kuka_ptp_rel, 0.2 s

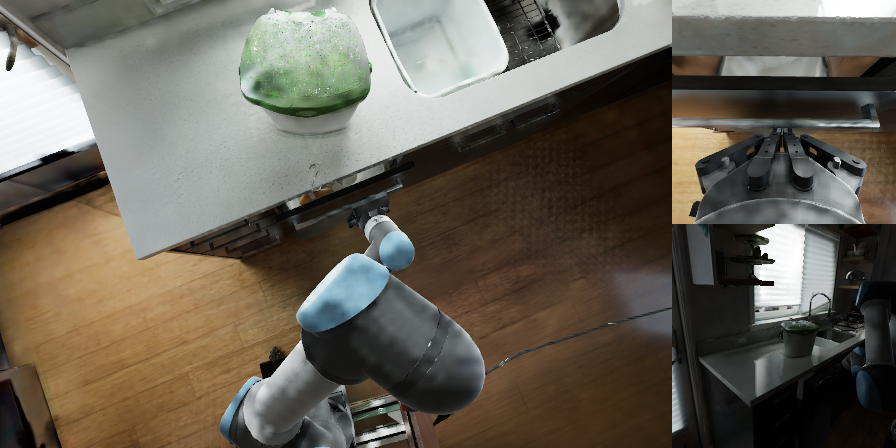R joints -232 -44 127 -191 -62 -55, 516 -247 -97, 54 8 -84, 14 -99 0, 1. Camera 360 -129 919, 12 -3 -99, -25 -97 0

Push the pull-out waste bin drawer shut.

PTP_REL {A1 0.71, A2 0.25, A3 -0.78, A4 0.08, A5 -0.12, A6 0.80}
GRIP(0.0)
